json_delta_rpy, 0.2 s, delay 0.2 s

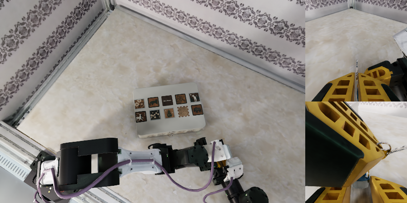R 327 -170 18, 68 67 -30, 70 -71 0, 23. L 343 -167 60, 60 -71 -37, -76 -65 1, 1. Camera 164 12 752, 30 16 -94, 49 -87 1

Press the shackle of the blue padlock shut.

{"right": {"grip": 0.18}, "left": {"position": {"x": 0.0, "y": 0.3, "z": 0.0}, "rotation": {"roll": -0.1, "pitch": -0.1, "yaw": 0.1}, "grip": 0.00}}
